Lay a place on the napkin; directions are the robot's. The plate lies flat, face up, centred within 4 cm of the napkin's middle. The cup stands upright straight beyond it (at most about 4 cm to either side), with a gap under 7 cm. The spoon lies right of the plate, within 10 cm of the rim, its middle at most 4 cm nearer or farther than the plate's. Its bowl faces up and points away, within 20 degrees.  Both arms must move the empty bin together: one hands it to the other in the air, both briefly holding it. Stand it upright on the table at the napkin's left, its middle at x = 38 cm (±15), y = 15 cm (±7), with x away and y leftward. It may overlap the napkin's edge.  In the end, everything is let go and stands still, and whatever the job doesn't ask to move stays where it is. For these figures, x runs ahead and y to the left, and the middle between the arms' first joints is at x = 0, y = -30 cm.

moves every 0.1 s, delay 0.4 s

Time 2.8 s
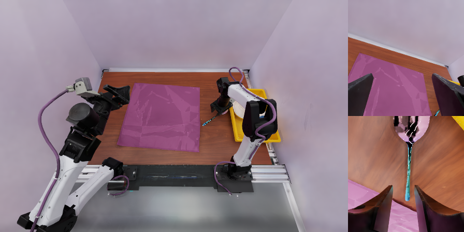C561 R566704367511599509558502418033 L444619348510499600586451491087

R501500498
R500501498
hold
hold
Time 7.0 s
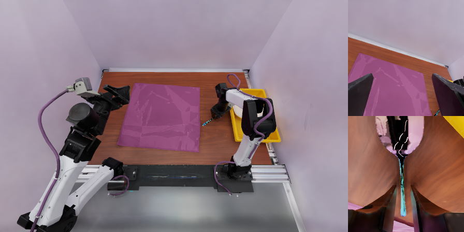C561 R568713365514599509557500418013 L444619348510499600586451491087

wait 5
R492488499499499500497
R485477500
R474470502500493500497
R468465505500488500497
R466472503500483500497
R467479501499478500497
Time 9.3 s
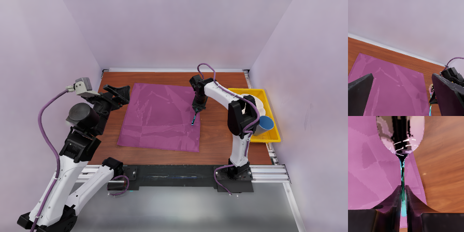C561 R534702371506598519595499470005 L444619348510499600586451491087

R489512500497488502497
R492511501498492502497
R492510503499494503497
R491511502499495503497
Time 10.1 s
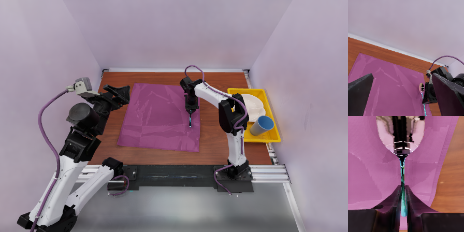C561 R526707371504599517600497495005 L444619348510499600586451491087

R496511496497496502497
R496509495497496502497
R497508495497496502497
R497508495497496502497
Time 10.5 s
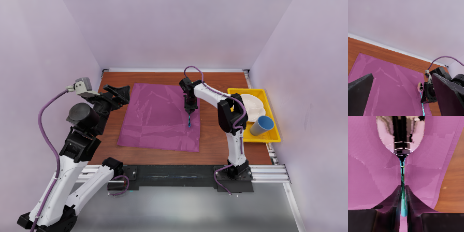C561 R525709372503598518600498496005 L444619348510499600586451491087

R497507496497497501497
R498505497498498501497
R499503498
hold
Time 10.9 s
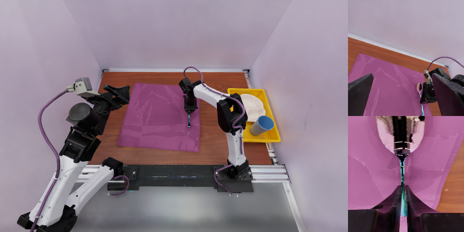C561 R524710371502598517600499498005 L444619348510499600586451491087

hold
R500498501
R500498501
R500498501
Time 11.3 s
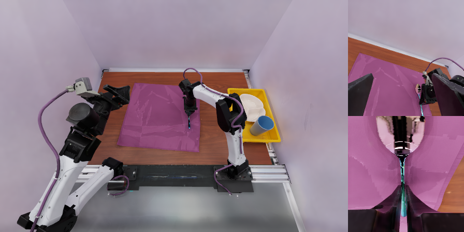C561 R524711370500599515600500500005 L444619348510499600586451491087

R500498501
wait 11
R500495500500500500540
R500491500500500500540
R500477500500500500540
R500462501501500500540
R503451500502501500540
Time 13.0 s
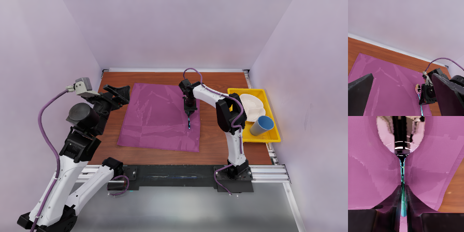C561 R524711370500599515600500500010 L444619348510499600586451491087

R508446497502502500529
R520449490504504499507
R530454486506506498500
R541465483508508497500
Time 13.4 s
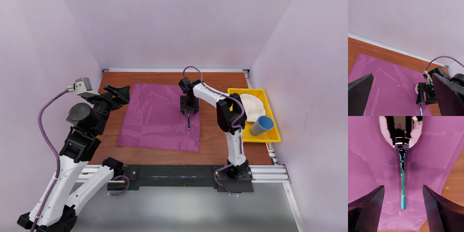C561 R524708371501599515600499500070 L444619348510499600586451491087

R549478480508510497500
R551488481508511496500
R549491486509512497500
R546491490511512497500
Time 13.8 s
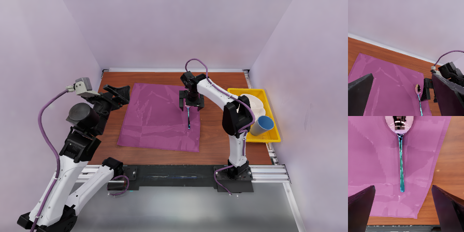C561 R526694369500598519600500499087 L444619348510499600586451491087

R544490491512511498500
R544490490513511498500
R545490490513511498500
R545491490512511497500
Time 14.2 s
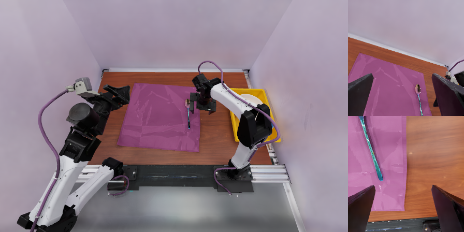C561 R543689360506597525599497490087 L444619348510499600586451491087

R545492490512510497500
R546493490511510497500
R546493489511509496500
R546493488511509496500
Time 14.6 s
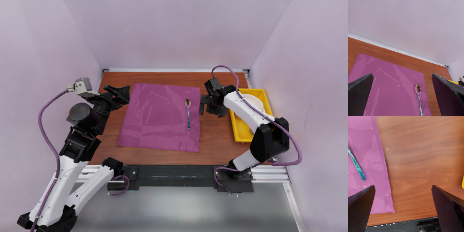C561 R555685354510594534598497480087 L444619348510499600586451491087

R546493488511508495500
R546494486510508495500
R546495486509508495500
R545496485509507495500
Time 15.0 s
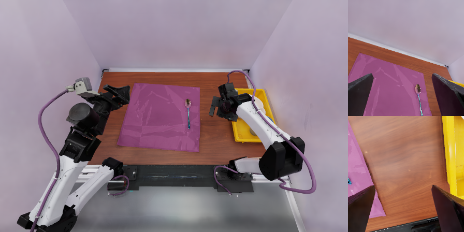C561 R567683350514590540595498470087 L444619348510499600586451491087

R544497484509507495500
R542498483509507495500
R539498483509506495500
R538500483509506495500
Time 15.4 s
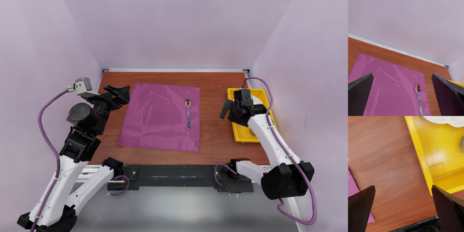C561 R582679343522585548591499459087 L444619348510499600586451491087

R537500483508505495500
R525501491506502497500
R522501493506501497500
R519502495506500497500
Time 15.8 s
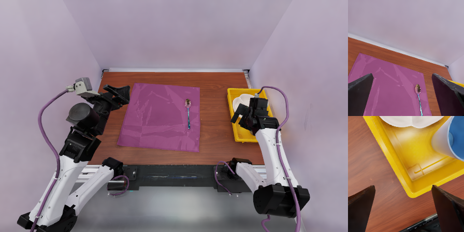C561 R596678335533579552586499448087 L444619348510499600586451491087

R521504492506502497500
R516502496505501498500
R512501500504499498500
R511502502504498498500
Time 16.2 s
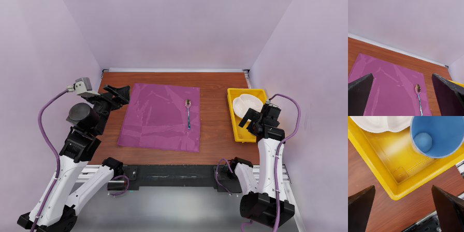C561 R604677330538575554582499443087 L444619348510499600586451491087

R512503500504500498500
R511502500504500498500
R510500501504500498500
R510501502504499498500
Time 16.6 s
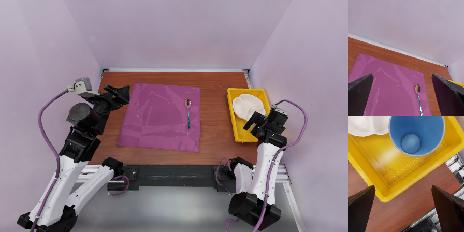C561 R608677326543573554579499439087 L444619348510499600586451491087

R510502501504499498500
R510502501504499498500
R507501504504498499500
R505501506503498499500
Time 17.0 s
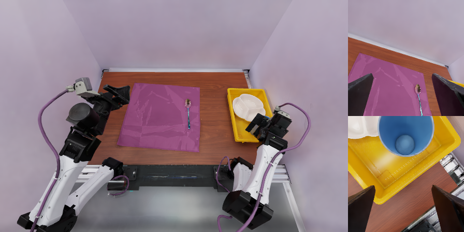C561 R611677324545571554577499436087 L444619348510499600586451491087

R503501507503497499500
R503502507502498499500
R503502507502498499500
R503502506
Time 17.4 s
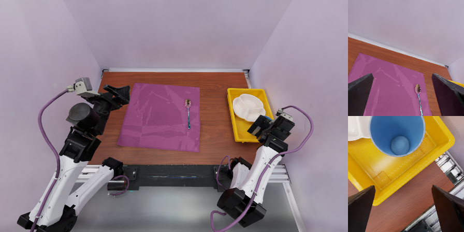C561 R613678322547570554576499435087 L444619348510499600586451491087

R503501506
R502500504
R502499503
hold
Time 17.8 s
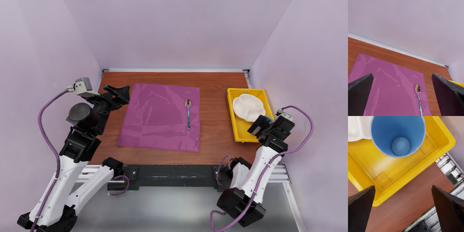C561 R613678323546569555577500436087 L444619348510499600586451491087

hold
hold
R500501499
R499501499
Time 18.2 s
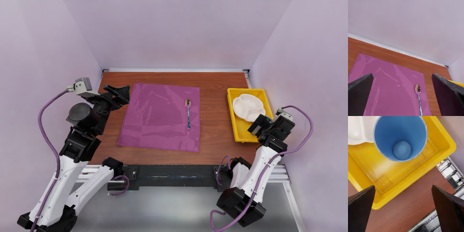C561 R614677324547567557578500437087 L444619348510499600586451491087

R499501499
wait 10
R504508508502499499500
R510515517504499498500
R515520523506499496500
R519518528508499494500
R522511531511499491500
R524507532513500490500
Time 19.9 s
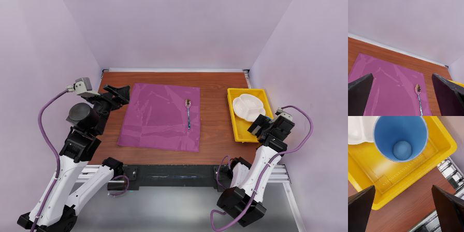C561 R614680325546568557578500437087 L444619348510499600586451491087

R520497526513500490500
R520495525512500491500
R518494524512500491500
R518497523511500492500
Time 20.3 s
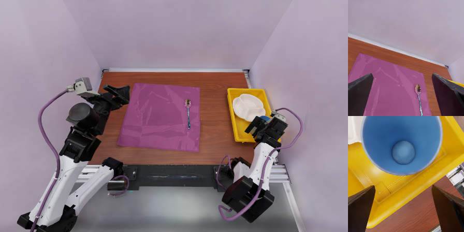C561 R617691329545569557579500438087 L444619348510499600586451491087

R513497517509500494500
R512493516509500494500
R512491516509501494500
R512494514508501494500
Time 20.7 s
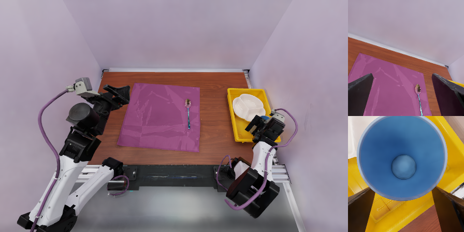C561 R621694334548563561579500439087 L444619348510499600586451491087

R510497513507501495500
R510496512507501495500
R510495513507501495500
R510494512507501496500
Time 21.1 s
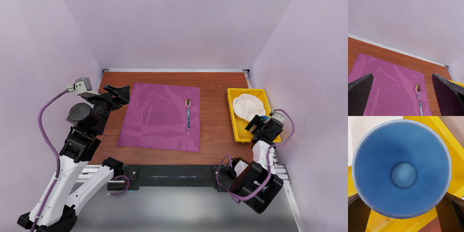C561 R623696337550559564579500439087 L444619348510499600586451491087

R508492510506501496500
R507491507506501496500
R506490506505501497500
R505492505504501497500
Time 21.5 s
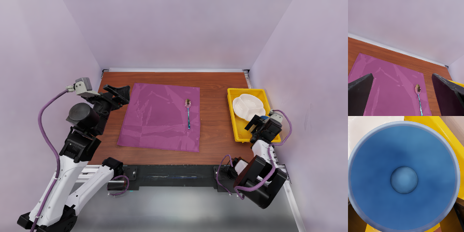C561 R624698339550557565579500439087 L444619348510499600586451491087

R505492504504501498500
R505492504504501498500
R504493503503501498500
R503495502
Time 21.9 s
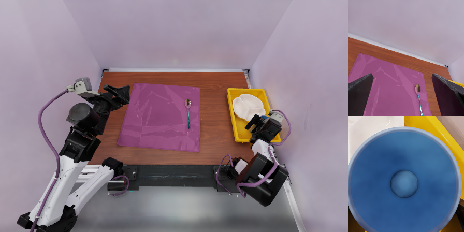C561 R625698340551555566579500439087 L444619348510499600586451491087

R502497501
hold
hold
hold
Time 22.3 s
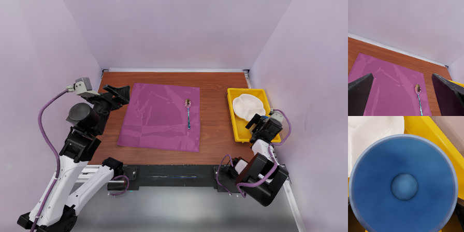C561 R625697341552553567579500439087 L444619348510499600586451491087

R501500499500501500460
R501500499500501500460
R500500499500500500460
R500500500500500500460
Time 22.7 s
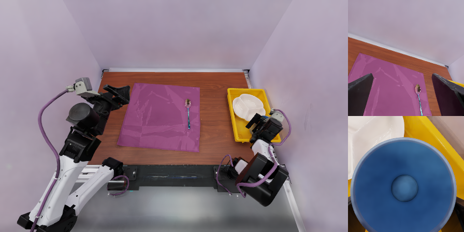C561 R626696341552552568579500439087 L444619348510499600586451491087

R500500500500500500460
hold
hold
hold
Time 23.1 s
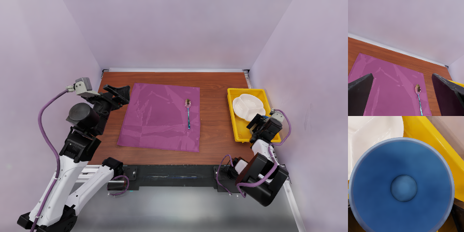C561 R626696341553552567579500438079 L444619348510499600586451491087

hold
R500478500
R500457500
R500435501
R501421503
R487430507499497501490
R472447508496494503490
R459474512494491504490
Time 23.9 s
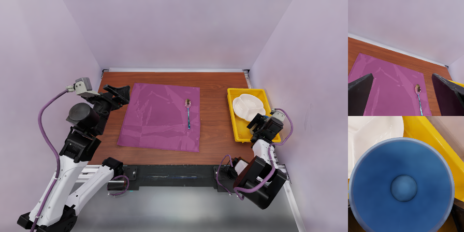C561 R625691341552552567579500438079 L444619348510499600586451491087

R454491514495490503490
R457499514496491502490
R460499515498492501490
R462496518500493500490
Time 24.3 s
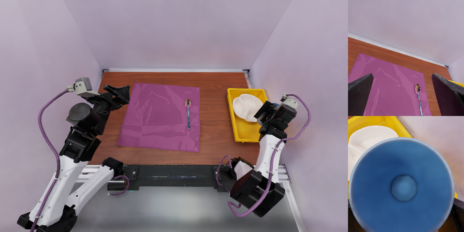C561 R623668346551548571581500442079 L444619348510499600586451491087

R464495520502493499490
R464497521502493499490
R465496523502493499490
R466495525503493499490
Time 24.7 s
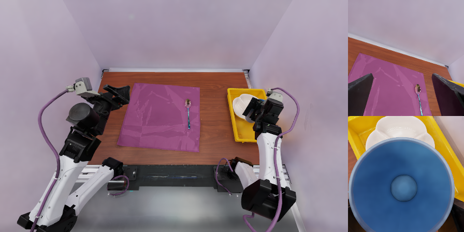C561 R606670352538553575589500455079 L444619348510499600586451491087

R465494526504493500490
R464490528505493500490
R463487529507493500490
R462485531507492500490
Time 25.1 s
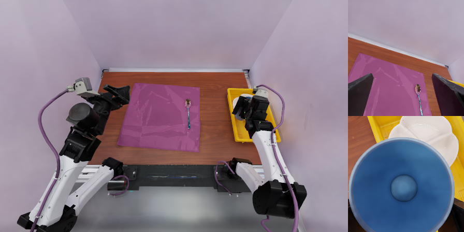C561 R593673357530556577594498465079 L444619348510499600586451491087

R461483532508492500490
R461482533508492500490
R460482533508492501490
R459483533508492501490
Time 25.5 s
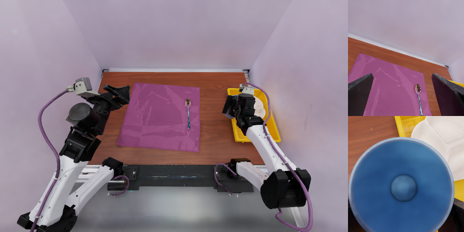C561 R581677362521558579597498476079 L444619348510499600586451491087

R460483532507492501490
R458483532507491501490
R457484533507491502490
R457484532507490502490
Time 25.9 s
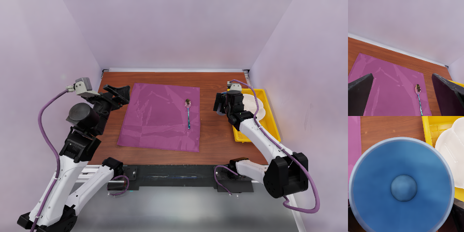C561 R569678369513557581599498486079 L444619348510499600586451491087

R456485532507490502490
R454485532507489502490
R452485531506488502490
R450486531506487502490
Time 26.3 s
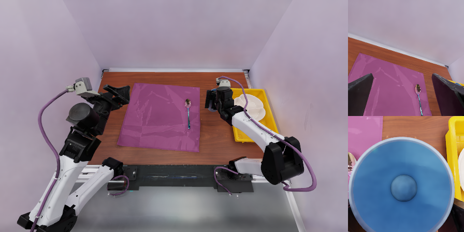C561 R557679376505557582600498496079 L444619348510499600586451491087

R449486531506486502490
R450487530506486502490
R449487529505486501490
R448487529505485501490
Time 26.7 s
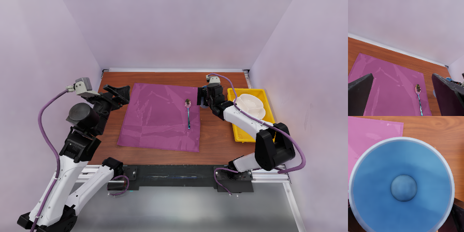C561 R545680383497557582600499504079 L444619348510499600586451491087

R448487528505485501490
R448488527505485501490
R448489527505485501490
R449489526505484501490
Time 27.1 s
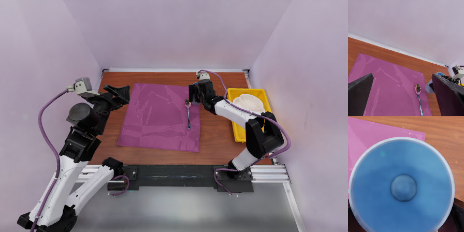C561 R532682391489556582599499514079 L444619348510499600586451491087

R448490526505484501490
R448490525504484501490
R447490525504484501490
R447491523503484501490
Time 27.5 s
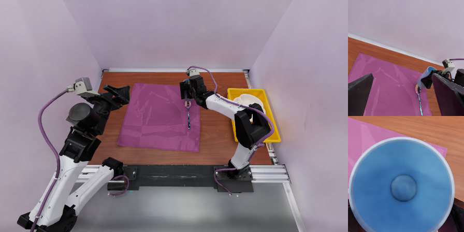C561 R521683397481556581597500524079 L444619348510499600586451491087

R448494520502484500490
R450496518502484500490
R450501517501484499490
R452505516501484499490
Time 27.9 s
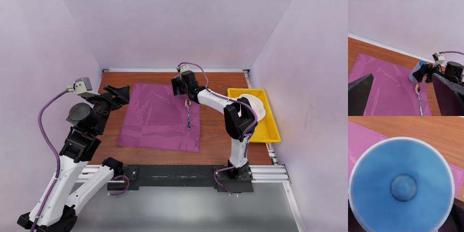C561 R506683406470553579594500535079 L444619348510499600586451491087

R454507514501485499490
R465504507501487499490
R475507502501490499490
R483507500501492499490
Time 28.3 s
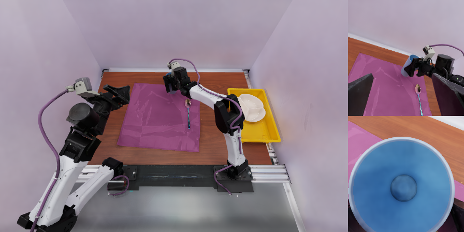C561 R493685414461552576589501545079 L444619348510499600586451491087

R485506501502493500490
R485505502503493500490
R484502503504494501490
R484498504505494502490
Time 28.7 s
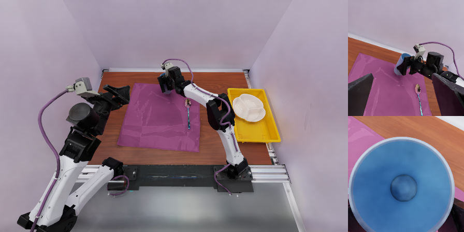C561 R487691416457554572586501551078 L444619348510499600586451491087

R484496504505494502490
R484499503504494502490
R485501502504494501490
R486503501503494501490
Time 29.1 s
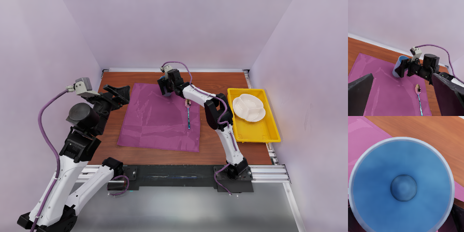C561 R487696416457556571586501552078 L444619348510499600586451491087

R487503500502494500490
R488502498502495500490
R489502497501495500490
R489502497501495499490
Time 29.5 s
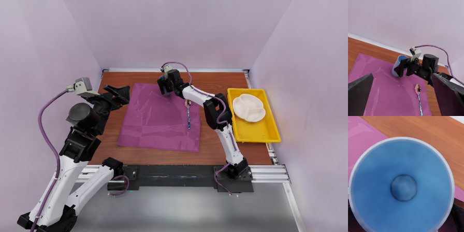C561 R486696417456554572585501552078 L444619348510499600586451491087

R489502497501495499490
R489502497501495499490
R490502497501495500490
R492502497500496500490
R495502497
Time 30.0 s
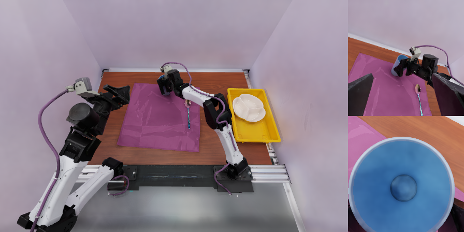C561 R485696417455553572585500553078 L444619348510499600586451491087

R497502498
R499502498
R500502498
R501502499
